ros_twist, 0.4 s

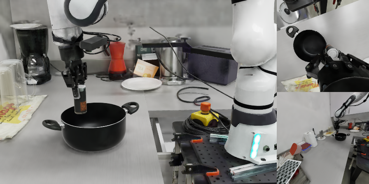R 526 -125 230, -14 6 -99, 33 94 1, 41. Camera 392 891 577, -5 -95 -32, -100 6 0

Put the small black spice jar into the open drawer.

twist: {linear: {x: -0.087, y: -0.082, z: -0.001}, angular: {x: -0.01, y: 0.01, z: 0.11}}
gripper: {position: 0.001}
